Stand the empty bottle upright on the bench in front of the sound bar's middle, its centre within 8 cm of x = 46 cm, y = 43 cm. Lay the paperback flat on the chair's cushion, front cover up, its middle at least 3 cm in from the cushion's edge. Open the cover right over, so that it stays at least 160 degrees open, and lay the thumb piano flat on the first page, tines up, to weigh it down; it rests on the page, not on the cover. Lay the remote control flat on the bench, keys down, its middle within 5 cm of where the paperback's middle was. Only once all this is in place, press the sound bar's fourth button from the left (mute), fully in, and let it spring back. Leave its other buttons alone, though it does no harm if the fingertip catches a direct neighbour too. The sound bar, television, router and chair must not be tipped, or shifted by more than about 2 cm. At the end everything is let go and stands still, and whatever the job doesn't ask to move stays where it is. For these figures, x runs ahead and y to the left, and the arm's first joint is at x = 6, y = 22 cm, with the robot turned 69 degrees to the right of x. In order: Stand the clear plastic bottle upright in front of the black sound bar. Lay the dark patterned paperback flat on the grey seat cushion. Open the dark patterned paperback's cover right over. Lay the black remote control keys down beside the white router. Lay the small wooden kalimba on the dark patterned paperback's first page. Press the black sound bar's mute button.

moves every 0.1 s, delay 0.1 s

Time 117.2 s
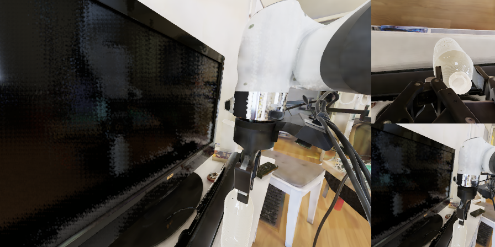C514 R537558318501600500442501419046e608404308

R499499501
hold
R506480508499501501500
R512462515498503501500
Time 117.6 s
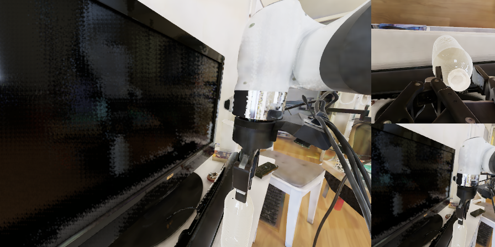C514 R536558319500600501442500419046e609403309

R521464526496507503500
R530472534495510503500
R536485537494511503500
R538495538493512503500
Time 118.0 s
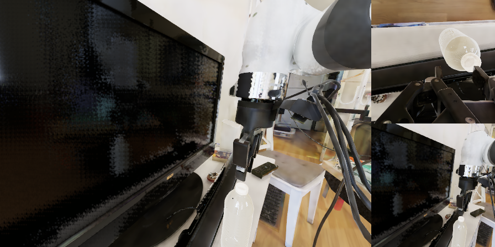C514 R540550326495600497434495425046e617399311

R535500537493513505500
R532503537494513506500
R530503537495513506500
R529503536495512506500
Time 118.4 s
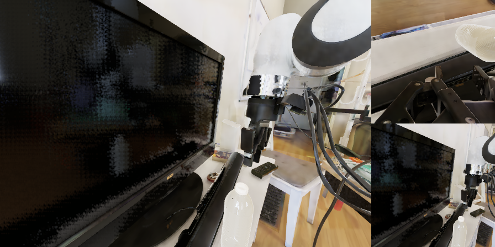C514 R550550339490599491424486437046e622397314

R527503535495512506500
R526504536495512507500
R525505536495512507500
R524506537496512507500
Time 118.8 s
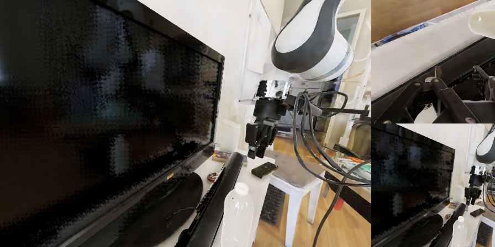C514 R558552349483598488417479449046e624397317

R523509536496512507500
R522512536496512507500
R520514535495512507500
R517516537495512508500
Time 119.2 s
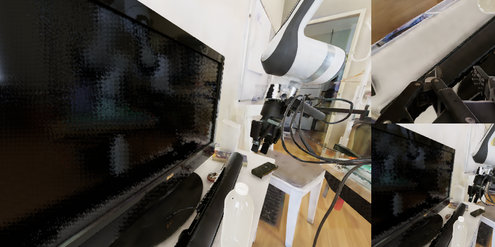C514 R568554363473596489411470465046e625398322

R514517539496512509500
R513518542496512510500
R512520543497512510500
R512522544498513511500
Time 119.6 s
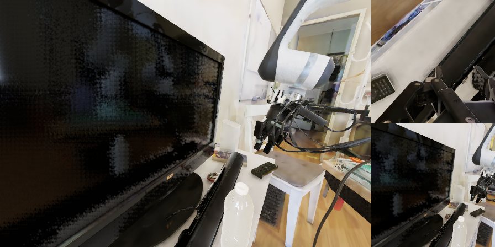C514 R576557373463593491410462479046e624400328

R512522544499512511500
R512524544500512511500
R512525545500512511500
R511525545501512510500
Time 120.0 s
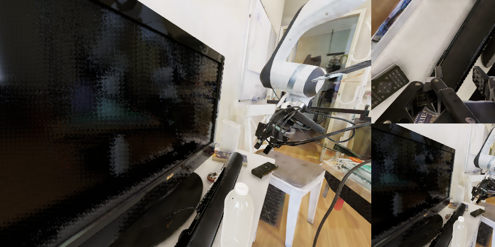C514 R582562384453588497412453493046e623404337

R512526546501512510500
R512526547502513510500
R512526546502512511500
R513527546502512511500
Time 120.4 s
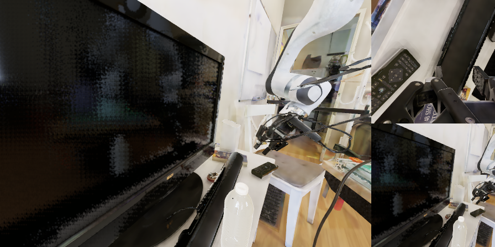C514 R588568396445584505417445506046e622409346

R514527547502512510500
R514526545502512510500
R509521535502508507500
R507519530502506506500
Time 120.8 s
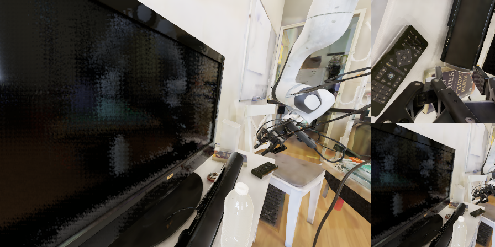C514 R594574407439578515424437517046e622416355

R504516526502505506500
R503514525502505506500
R504512523502504505500
R504511520502503504500
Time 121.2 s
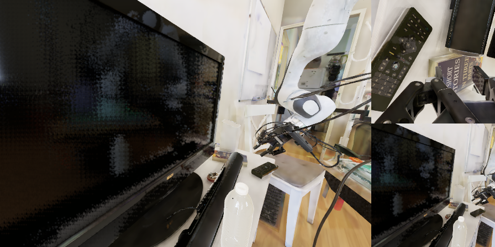C514 R596578413437575520428434522046e623421360

R502510518502502504500
R501509516502502504500
R501508515502502504500
R502508514502502503500
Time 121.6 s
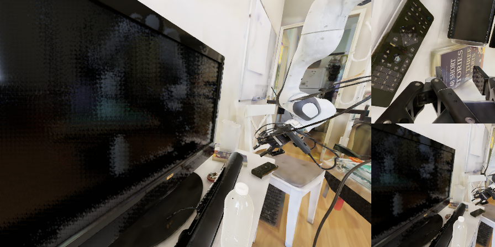C514 R598579417436573523431432525046e623423362

R502508514502501503500
R500506511502500502500
R499505509
R498504507
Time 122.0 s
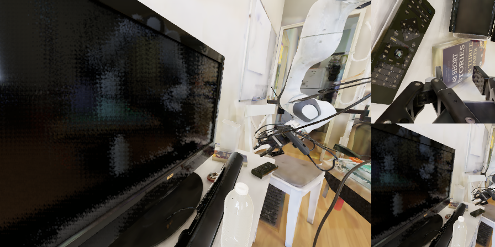C514 R599581419436572525433431527046e624425364

R497503507
R497503506
R498504505
R499503503
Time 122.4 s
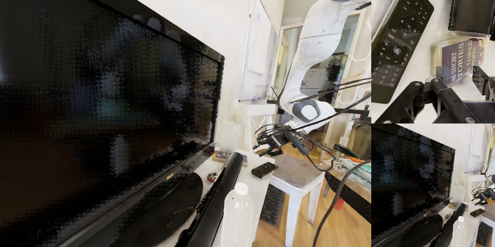C514 R599581420435571526433430526046e623425364

R500502501
R499501500
hold
hold
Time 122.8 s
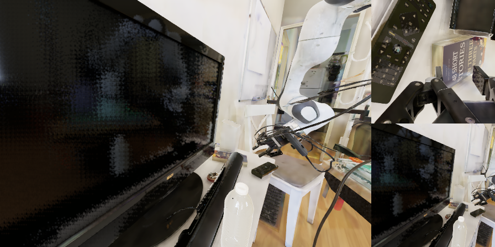C514 R599582421434571526434430525046e623427365

hold
hold
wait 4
R497509506499500499473
R493519512499500498473
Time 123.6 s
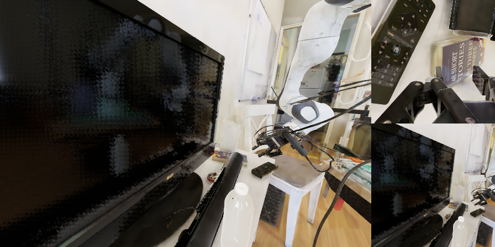C514 R598582421434571525433430525044e622427365

R493519511499500498477
R492526513498500497486
R492527512497501496495
R492527513497501496500
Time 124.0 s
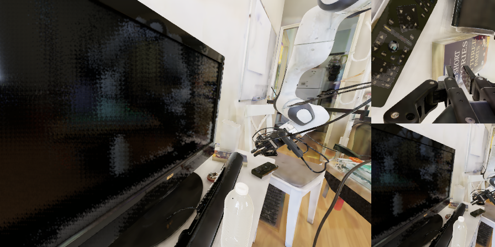C514 R597585424435571525433430524019e621431367

R493523511497501496500
R493520509497501497500
R494518507498502497500
R495517506498502498500
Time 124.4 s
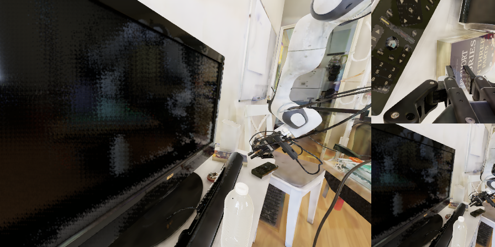C514 R594590426436573524431431524019e618435368

R495515505498502498500
R495514504498502498500
R495514504498502498500
R494514503498501498500
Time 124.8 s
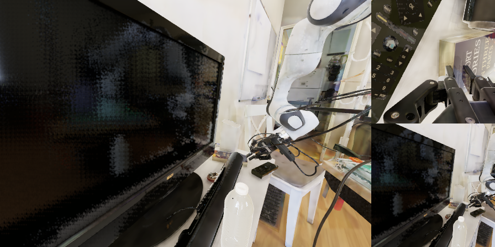C514 R593593428436573525431431524019e617438369

R495512503498501498500
R497510502498501498500
R498508502498502498500
R499506501498502498500
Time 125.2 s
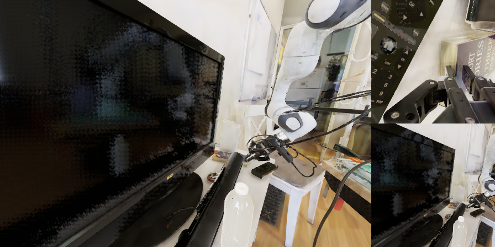C514 R592595428436573524431432524019e616440370

R499505501498502498500
R499505500498502498500
R499504500
R500503500
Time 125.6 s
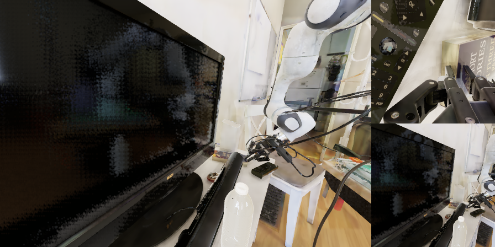C514 R592596428437574524430433525019e616440370

R501502501
R501502501
R501502501
R501502501
R501502501
R501502501
R501502501
R501502501
R501502501
R501502501
R501502501500500500481
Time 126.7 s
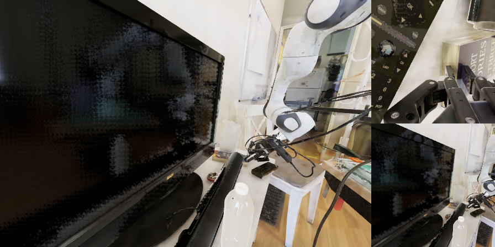C514 R591596428438574524430433526019e616440370

R501502501500500500481
R502503501500500500483
R503504500499500500487
R503504500499500500487
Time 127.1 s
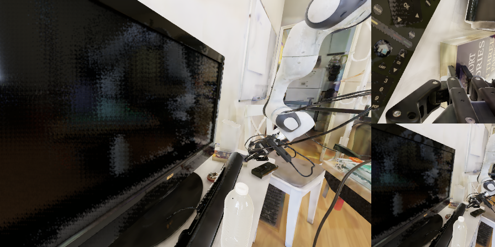C514 R591596428437574524431433526013e616440370

R503504500500500499487
R503504500
R503504500
R503504500
R503504500
R503504500
R503504500
R503500500
R503497500
R503493500
R503490499
R502491499499500500490
R502492498499499500492
R502492498500499500492
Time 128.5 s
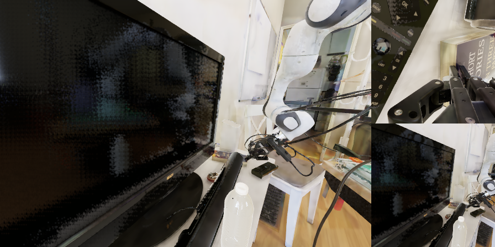C514 R591595429438575525430433527008e616440370

R502492498500499500492
R502492498
R502492498
R502492498
R501492498
R501493498
R501494498
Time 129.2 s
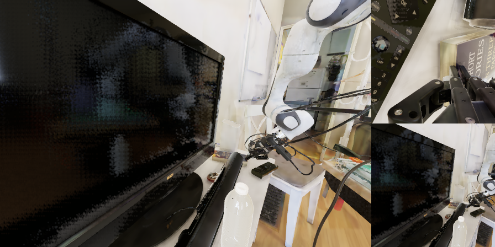C514 R591594429438575524430434526008e616439369

R501496498
R501498499
hold
hold
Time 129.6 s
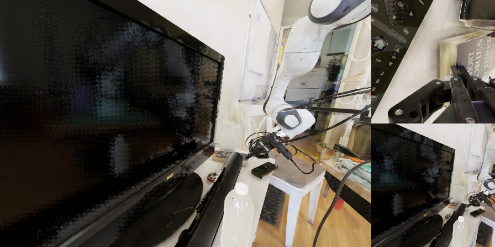C514 R592593429438575524430434526007e617438369

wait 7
R506501497500497501493
R513501495500495501493
R520500495500492500493
R524500496500491500493
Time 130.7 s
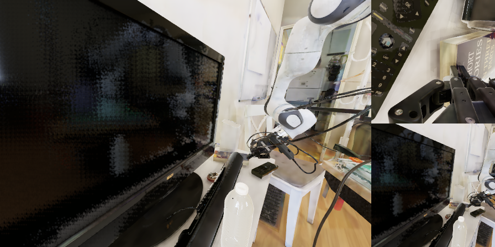C514 R594593428437575522429433524007e617437369

R528500500500489500493
R529500503500488501493
R530500509501487501493
R529501514501486501494
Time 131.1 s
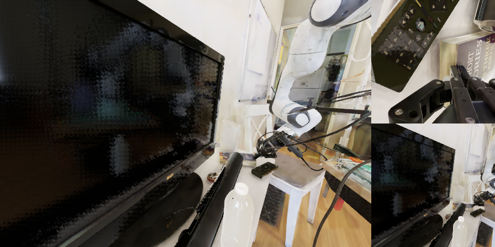C514 R603592426435575514427434517006e621437371

R527503519501485500494
R525505523501484500500
R523507525501484500500
R523509526501485500500
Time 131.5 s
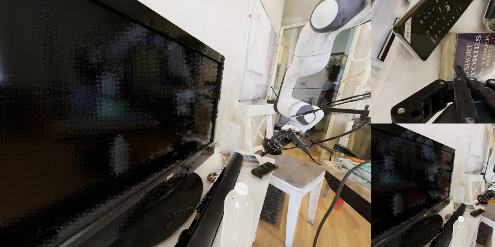C514 R612590429434575505426433507000e625438373

R500500500500500500500
R500500500500500500500
R494500496
R494498502
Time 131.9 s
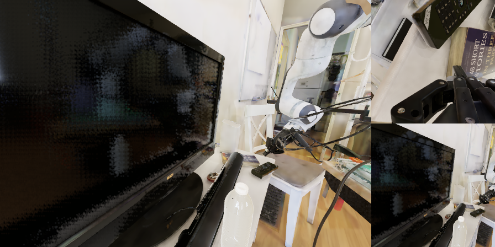C514 R617590431433575500425433502000e628441375

R495497503
R495497503
R486500503502505502519
R478504503503510504519
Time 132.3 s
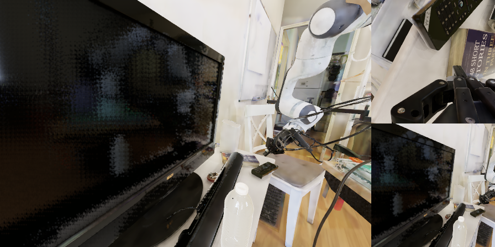C514 R617590430433574500426433502002e628441375

R473506503503513505515
R475508501503513504507
R481509502504511503500
R487510504504508501500
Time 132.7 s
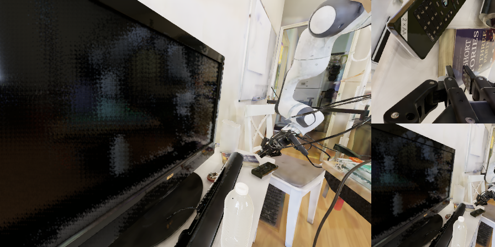C514 R610591430429570508430429510019e627441375

R491510505504505500500
R493511506503504499500
R496511506503503499500
R496513506503502498500
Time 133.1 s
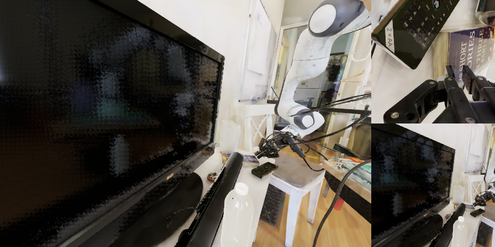C514 R606592430428569512433427513019e626441375

R496514506503501498500
R495515507503501498500
R496514508503501498500
R497514508503501498500
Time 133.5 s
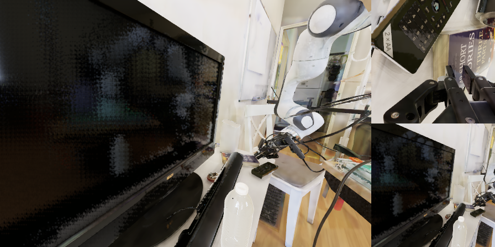C514 R605593430428569512433427513019e626442375

R497514508503501498500
R497514508503501498500
R497514508503501498500
R497514508503501498500
R497513507
R497512505
R500500500500500500500
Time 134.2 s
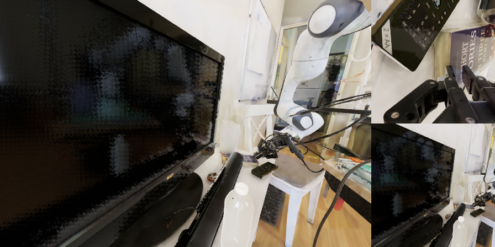C514 R605593431429569514432427512019e626442375

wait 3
R504500500
R507500500
R507500500499500499500
R509502500
R510501500
R508502501
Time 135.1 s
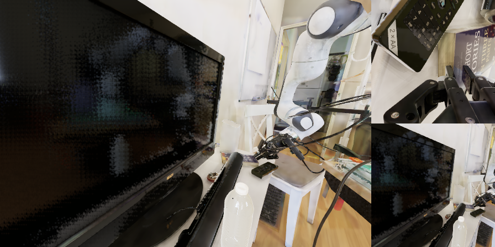C514 R606594431429569514432428513019e626443376

R507503501
R505501501
R504499501
R503496502
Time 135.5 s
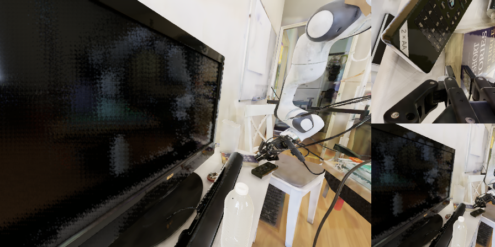C514 R607596430430570513432428513019e626445376

R503496502
R503496502
R503496501
R502497499
R501497498
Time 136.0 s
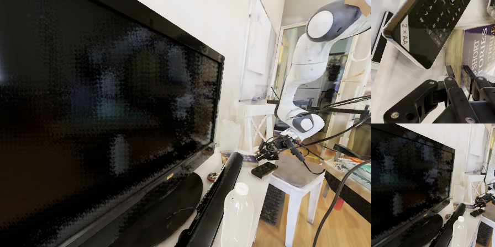C514 R608596431430570514432428513019e627445376

R499497498
R499497498
R499497499
R499497499
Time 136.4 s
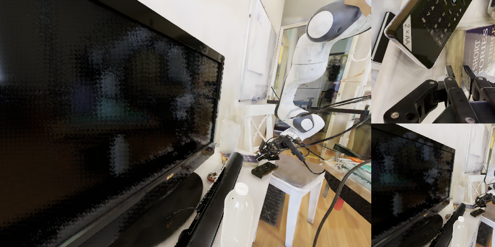C514 R608596431430570513431428513019e627445377

R499497499
R499497499
R499497499
R499498499
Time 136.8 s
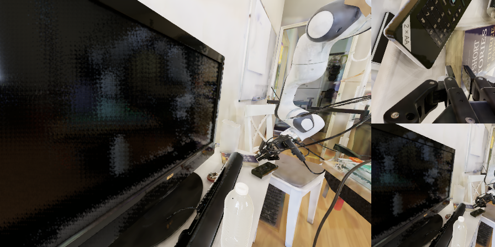C514 R608596431429569513432428512019e627445377

R500498499
hold
R500499498
R500500498
R500500498
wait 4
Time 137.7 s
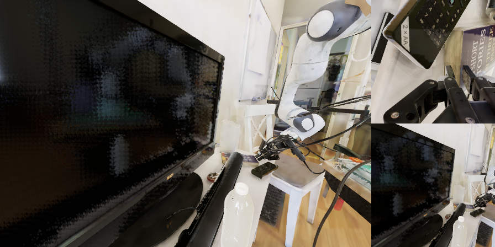C514 R608595431429569513432428512019e627444376

hold
R497501501
R494501501
R494501501
R493504502
R494506503
R495506504
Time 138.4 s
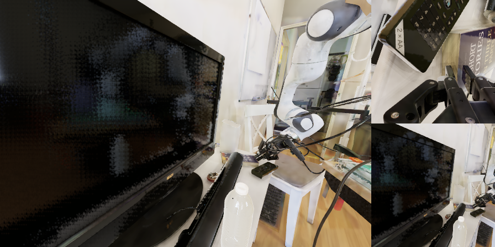C514 R606595430429569512432428512019e626444376

R497506504
R498506505
R498506505
R498506505
R498506505
R498506505
R499506505
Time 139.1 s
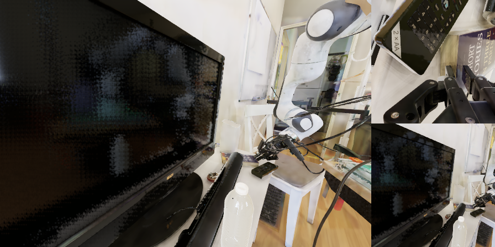C514 R606595430429569512432428512019e626444376

R500506504
R501505503
R501504502
R501502502
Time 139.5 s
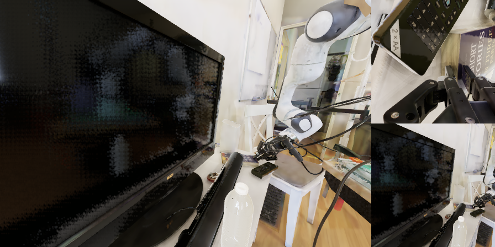C514 R605596431429569513432428513019e625445376

R501502502
R501502502
R501502502
R501502502
R501502502
R501502502
R501502502
R501502502
R501502502
R501502502500500499481
R501502502500500499481
R502503501500500499483
